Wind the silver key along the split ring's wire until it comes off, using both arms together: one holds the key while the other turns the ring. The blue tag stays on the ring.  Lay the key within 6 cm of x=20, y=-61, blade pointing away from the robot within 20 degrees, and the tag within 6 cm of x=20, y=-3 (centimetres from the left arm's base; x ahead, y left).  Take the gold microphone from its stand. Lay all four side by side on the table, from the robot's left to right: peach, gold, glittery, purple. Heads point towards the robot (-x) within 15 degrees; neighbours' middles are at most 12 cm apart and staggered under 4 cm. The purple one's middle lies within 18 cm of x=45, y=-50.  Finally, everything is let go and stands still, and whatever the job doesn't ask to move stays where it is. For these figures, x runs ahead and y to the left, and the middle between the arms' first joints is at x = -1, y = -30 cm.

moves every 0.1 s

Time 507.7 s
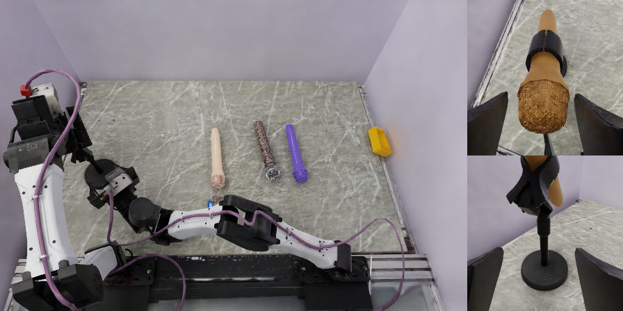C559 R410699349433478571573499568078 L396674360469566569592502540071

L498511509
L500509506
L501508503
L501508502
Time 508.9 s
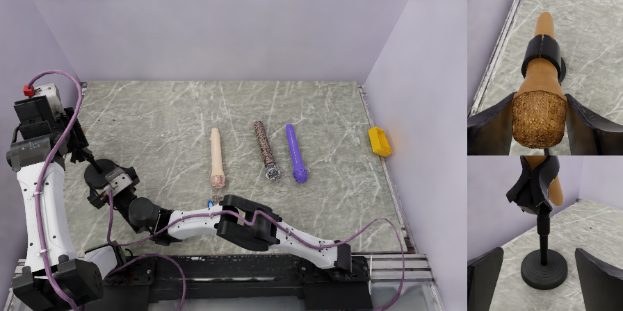C559 R410699349433479571573499568078 L395677362470565570592501538049

hold
hold
hold
hold
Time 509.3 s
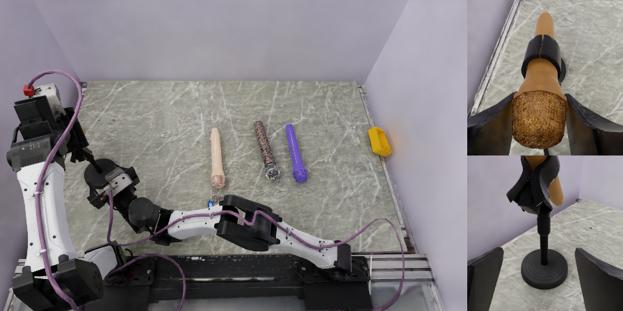C559 R410699349433479571573499568078 L395677363470565570592501538049

L500501499
L500502499
L501501498
L501501498
L501501498
L501501498
R500498500 L501501498
R500498500 L500501499
L500501499
hold
L500501499
L501501499
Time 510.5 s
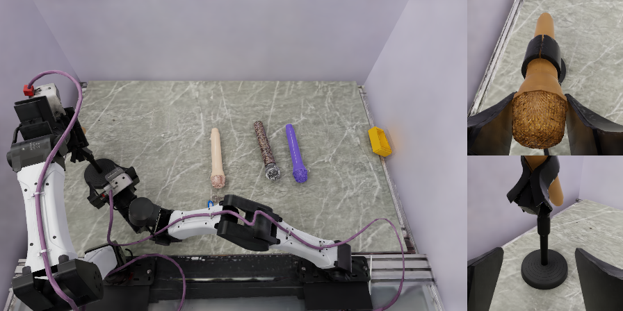C559 R410699349433479571573499568078 L395677363470565570592501538049

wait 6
L500501498
hold
hold
L500496499500499500490
L500491499501499501490
L502489500502492501490
L503487500502486502490
L504490501502482501490
L502494502502480500490
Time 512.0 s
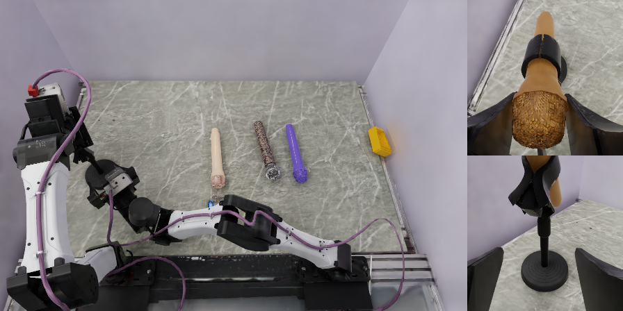C559 R410699349433479571573499568078 L397677362464566566589503545049

L498499503503483500490
L496504503502487499490
L495504502502491499490
L495507503501493499490
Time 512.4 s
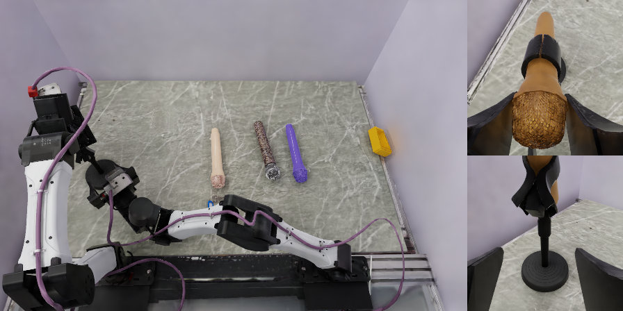C559 R410699349433479571573499568078 L398677362459565564585501553049

L496510503500495500490
L496510502499496500490
L496510502499496500490
L497510501498497500490
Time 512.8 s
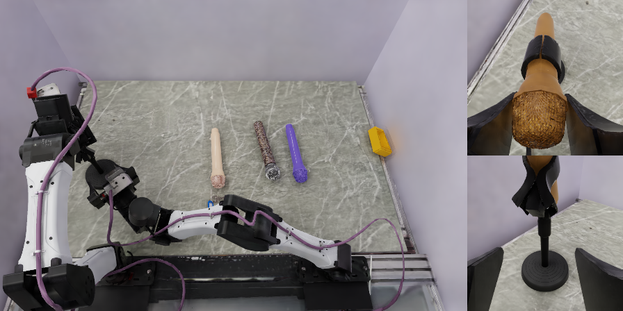C559 R410699349433479571573499568078 L398677363458564564584500554049

L497510501498497500490
L497509501498497501490
L499507500498497502490
L501505499498497503490
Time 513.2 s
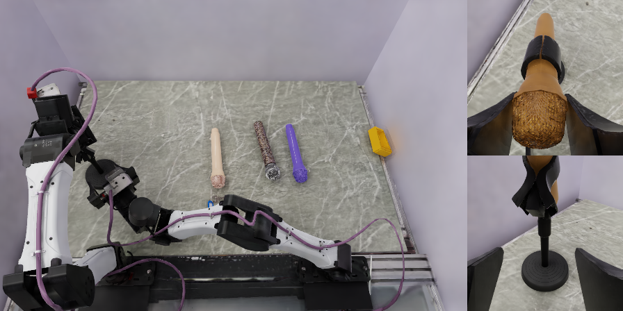C559 R410699349433479571573499568078 L398677363458564564584500555049

L503503498499497503490
L504501498499497503490
L503501498499498502490
L502501498
